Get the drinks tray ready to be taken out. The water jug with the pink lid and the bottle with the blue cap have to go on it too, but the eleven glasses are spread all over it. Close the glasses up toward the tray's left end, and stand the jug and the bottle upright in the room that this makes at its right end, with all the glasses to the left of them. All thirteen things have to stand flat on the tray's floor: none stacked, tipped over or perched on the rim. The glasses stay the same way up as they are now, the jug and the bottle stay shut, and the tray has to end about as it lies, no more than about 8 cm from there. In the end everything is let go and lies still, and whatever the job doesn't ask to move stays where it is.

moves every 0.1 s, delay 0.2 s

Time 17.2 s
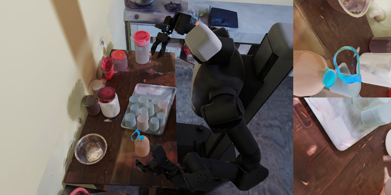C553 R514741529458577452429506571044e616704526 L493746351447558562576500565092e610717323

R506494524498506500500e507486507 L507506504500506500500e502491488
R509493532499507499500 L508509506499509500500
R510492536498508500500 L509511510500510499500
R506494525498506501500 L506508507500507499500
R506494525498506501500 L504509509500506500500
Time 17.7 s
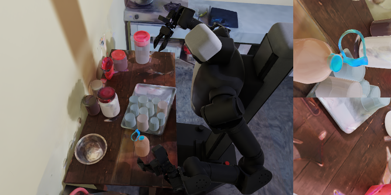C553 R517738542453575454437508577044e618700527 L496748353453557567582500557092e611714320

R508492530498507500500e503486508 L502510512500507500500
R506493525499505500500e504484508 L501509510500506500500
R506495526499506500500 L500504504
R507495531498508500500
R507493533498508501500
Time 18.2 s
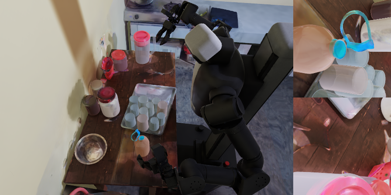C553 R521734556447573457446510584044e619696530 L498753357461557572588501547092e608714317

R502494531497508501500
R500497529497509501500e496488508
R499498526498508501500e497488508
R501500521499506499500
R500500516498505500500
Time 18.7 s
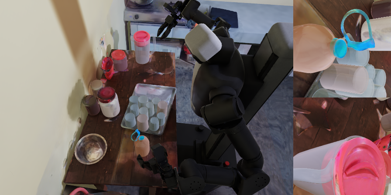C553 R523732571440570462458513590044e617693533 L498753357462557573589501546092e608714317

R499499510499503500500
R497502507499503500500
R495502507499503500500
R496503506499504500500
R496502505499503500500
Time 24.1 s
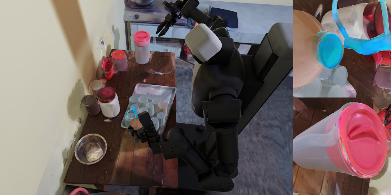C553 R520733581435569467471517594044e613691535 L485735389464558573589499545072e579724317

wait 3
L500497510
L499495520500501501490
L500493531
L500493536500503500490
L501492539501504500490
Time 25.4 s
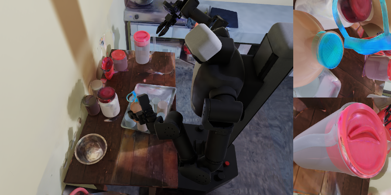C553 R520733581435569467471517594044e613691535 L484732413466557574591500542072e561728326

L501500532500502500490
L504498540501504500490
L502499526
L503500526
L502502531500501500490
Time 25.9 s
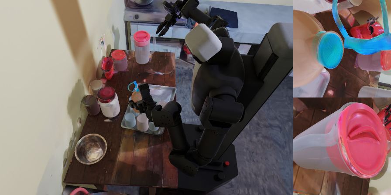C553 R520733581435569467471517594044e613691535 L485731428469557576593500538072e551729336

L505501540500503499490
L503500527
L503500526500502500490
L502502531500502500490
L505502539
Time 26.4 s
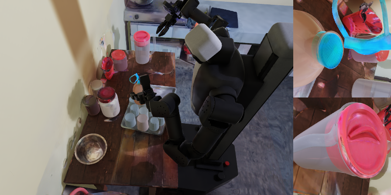C553 R520733581435569467471517594044e613691535 L486731442471557577593500536072e546730346

L503501526
L504503526500502500490
L502504531500502500490
L505504539501503500490
L503502524
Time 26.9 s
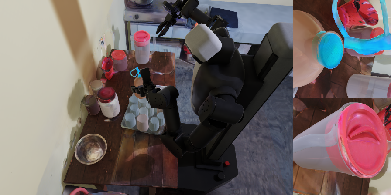C553 R520733581435569467471517594044e613691535 L487733456473558577594500533072e544730356

L504506523500502500490
L502509530e496497514
L505510534500503500490e495496516
L503514529
L503520528500502500490
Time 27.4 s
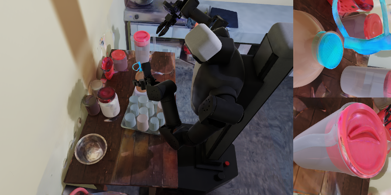C553 R520733581435569467471517594044e613691535 L489736471475557578595500530072e543729365

L505520523
L504525515500502499490
L503531512e501502491
L502528506e497500489
L500526502
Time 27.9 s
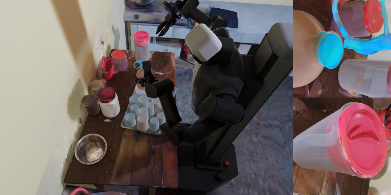C553 R520733581435569467471517594044e613691535 L490746483477556580596500527072e545729369

L499522504500501501490
L503526503
L502517501
L501513501e493498492
L499512501e490497491
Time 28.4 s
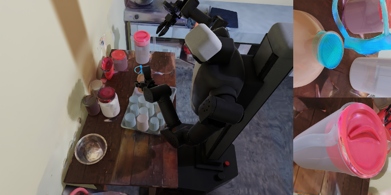C553 R520733581435569467471517594044e613691535 L491758485478557579597500526072e545730365

L498513499
L500510501
L501506501
L500506500e493497494
L500506500e491496493
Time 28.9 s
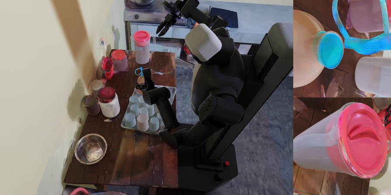C553 R520733581435569467471517594044e613691535 L491763485478557579597500526072e543729363

L498507499
L499506500
L500505500
L500503500
L500502500e495498497
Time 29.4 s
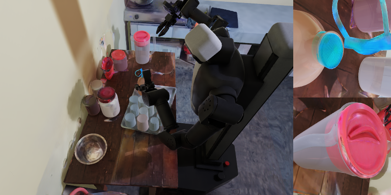C553 R520733581435569467471517594044e613691535 L491766485478557579597500526072e541728361

Le495498497
hold
hold
hold
hold
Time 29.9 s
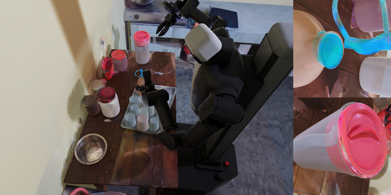C553 R520733581435569467471517594044e613691535 L491766485479557579597500526072e540728360

hold
L500500500500501500521
L501499499500501500521
L503493490500501500518
L506486482500500499509
L507481475e498498475
L507478472e498497472
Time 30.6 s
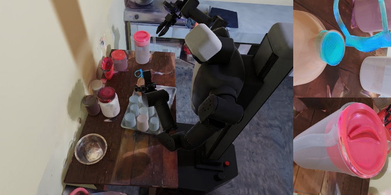C553 R520733581435569467471517594044e613691535 L492765482479557579597501525091e540728358

L502483477
L500483477
L502483472
L499484472500499501500
L498484472500498501500
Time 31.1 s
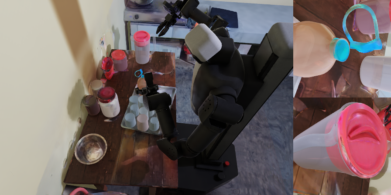C553 R520733581435569467471517594044e613691535 L494756470479558579597500526092e540727347

L497484470501497500500
L493484467501497500500
L492485466500497500500
L492485466500497500500
L492484466500497500500
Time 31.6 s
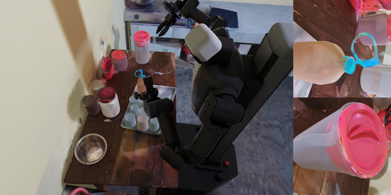C553 R520733581435569467471517594044e613691535 L492749455476557578596500530092e543726336

L495491478
L496491478500498501500
L497491471500497500500
L493489464500496500500
L496493477
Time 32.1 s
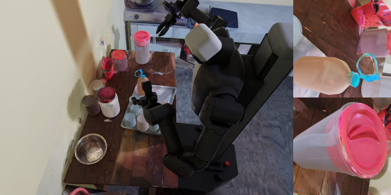C553 R520733581435569467471517594044e613691535 L489744443473557577594500533092e546724328

L496495476500497500500
L497494471500496500500
L493493463500495500500
L497495478
L496497476500496501500
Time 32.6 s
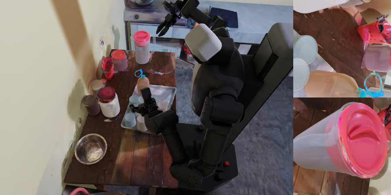C553 R520733581435569467471517594044e613691535 L486740426467557575592500540092e552721318

L497497471500496500500
L496498463500495500500
L497497476500496500500
L498499476500496500500
L497499470500495500500
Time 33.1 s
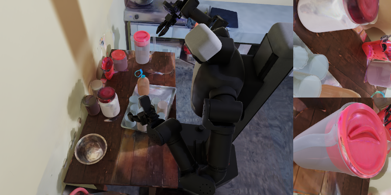C553 R520733581435569467471517594044e613691535 L484739412461557572588500547092e561717309

L496500462499494500500
L498499477500496500500
R495505497 L498500477500496500500
R491510494500501500500 L498500471500495500500
R488513491499502500500 L496501463500494500500
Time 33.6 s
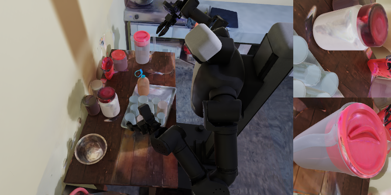C553 R520734581435569468471517594044e613691535 L482738398455557569584500554092e571713304

R493509493 L498501476500496500500
R492509493 L498503475500496499500
R488513492 L497502469500495500500
R485517490 L495503461500492500500
R490511493 L498503476500495499500
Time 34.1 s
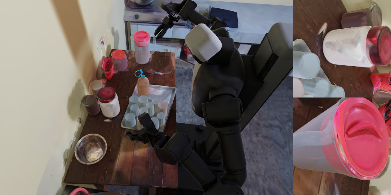C553 R515738579434569469473517595044e612693535 L480739385450557565579500561092e581709301

R492509494 L498503477500496499500
R491510495 L498502474500495500500
R491511494 L497503472500494500500
R493509495 L499503479500496500500
R495507496 L499502484
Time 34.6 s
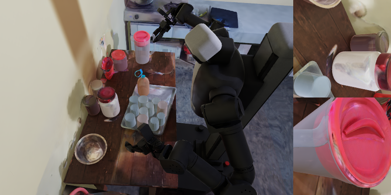C553 R510743576435569469473517595044e609695535 L478740372444557560574500568092e589707301

R495507496 L500502487500498499500
R495507497 L499501488500497499500
R495507497 L500501491
R496505497 L500501493
R497504497 L500501494501499500500
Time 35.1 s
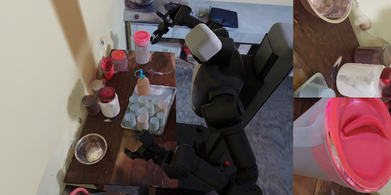C553 R507747574435569469473517595044e608696534 L477741363441557557569500572092e593707301

R497504497 L500501494
R497505497 L500501494500499500500
R497505498 L500500494
R498504498 L500500496
R499502499
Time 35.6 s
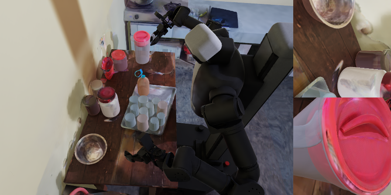C553 R505749573435569468473517595044e607697534 L477741360440557556568500573092e595706302

hold
hold
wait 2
R501501498500501501460
R501502498500501501460
R501501499500500500464
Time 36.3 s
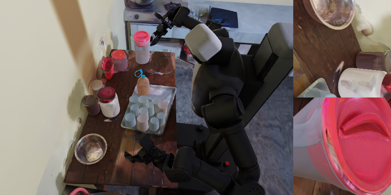C553 R505749573435569468473517595044e606697534 L477741359440557556568500573092e595706302

R500499500500500500483
R500499500500500500493
R500500500500500500493
R502491498500500500493
R503483495
R506476485501498501493
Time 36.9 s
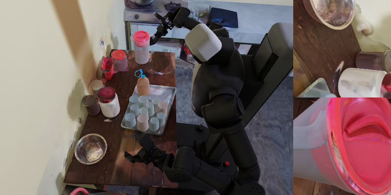C553 R505750572434568469473518595008e608698533 L477741359440557556568500573092e595706302

R509474477501496501493
R513480471500495501493
R514485469500495501493
R514490472500495500493
R514492472500495500493
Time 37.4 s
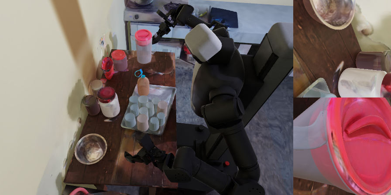C553 R510740562435568466469517593008e614698531 L477741359440557556568500573092e595706302

R514494469501495500493
R515496467500494500493
R515496467500494501493
R516497468500494501493
R516497467500494500493
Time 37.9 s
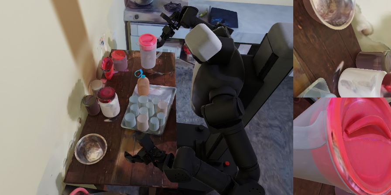C553 R517738547439568460460517590008e623699526 L477741359440557556568500573092e595706302

R514498470501495500493
R512498475500495500493
R510499480500496500493
R507498484500497501493e506505490
R506499486e505505491
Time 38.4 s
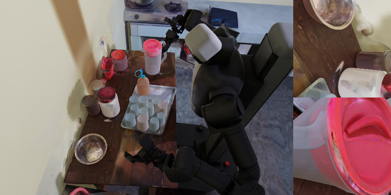C553 R524737532443568454452518586008e630700520 L477741359440557556568500573092e595706302

R503498492500499501493
R503499494501498500493
R503499494
R503499493
R503499494500499500493
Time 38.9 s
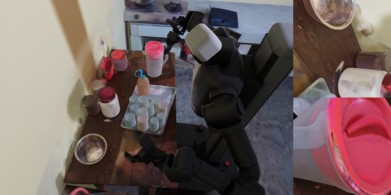C553 R526737527444568453449517585008e633701517 L477741359440557556568500573092e595706302

R502499495
R502499495
R503499495500499500493
R502499497
R501499498
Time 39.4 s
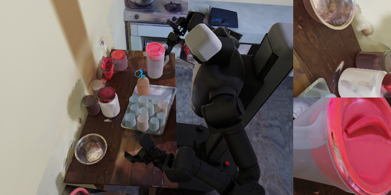C553 R527737524445568452448517584008e634701515 L477741359440557556568500573092e595706302

hold
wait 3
R501499492500497501493
R502499484500495501493
R503501472500492500493
R504502464500489499493
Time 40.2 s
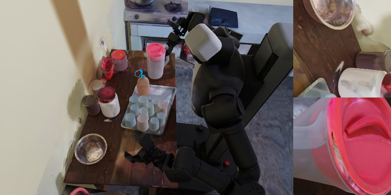C553 R528737522446568451446517582008e635701515 L477741359440557556568500573092e595706302

R504502468500490499493
R504502469500491500493
R504502466500490500493
R504501465500490500493
R505503466500489500493
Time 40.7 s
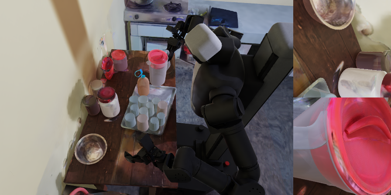C553 R529737508454568444435517574008e636700514 L477741359440557556568500573092e595706302

R505504464500489500493
R504504470500491499493
R503508476500493499493
R503512481500494500493
R503510484500495500493
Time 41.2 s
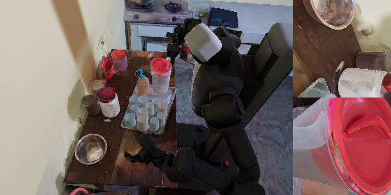C553 R531738490465568436422517561008e636699516 L477741359440557556568500573092e595706302

R502511490
R501512493e500504497
R502512495
R501509496499499499493
R500506497
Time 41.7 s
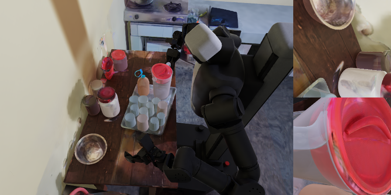C553 R532744485468569435419516556008e635699516 L477741359440557556568500573092e595706302

R499505499
R499505500
R500506500
R500506500
R500507500
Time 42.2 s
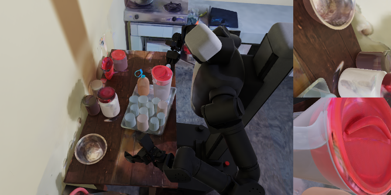C553 R533747484469568434419517556008e635700515 L477741359440557556568500573092e595706302

R500505500
R501502499
hold
hold
hold
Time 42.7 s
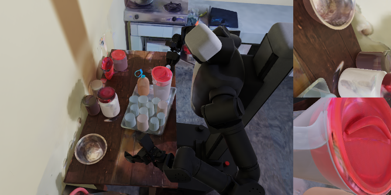C553 R533748484469568434419517556008e636700515 L477741359440557556568500573092e595706302

R500500500500500500540
R500500501500500500540
R503493508500500500540
R507486515500500500524
R509478524500500500511
R511474529500501500505
R511472532
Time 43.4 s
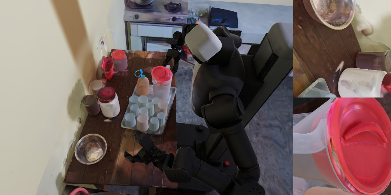C553 R535744487470568433418518555051e636699515 L477741359440557556568500573092e595706302

R512472531
R510476527
R508481522e505484507
R504490512e504486506
R502498507
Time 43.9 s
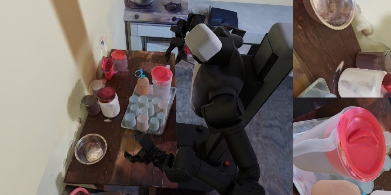C553 R540731500469568433418517555054e639696515 L477741359440557556568500573092e595706302

hold
hold
hold
hold
hold
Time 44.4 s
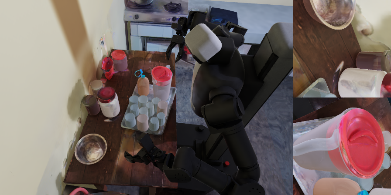C553 R541729502469568434419517556054e640693516 L477741359440557556568500573092e595706302

hold
hold
hold
hold
hold
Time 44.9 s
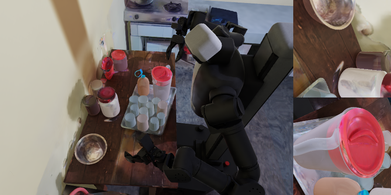C553 R541729502469568434419517556054e640693516 L477741359440557556568500573092e595706302

hold
hold
hold
hold
hold
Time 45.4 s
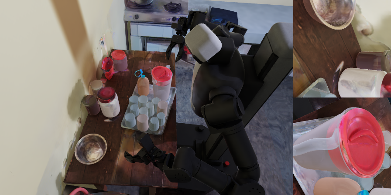C553 R541729502469568434419517556054e640693516 L477741359440557556568500573092e595706302

done
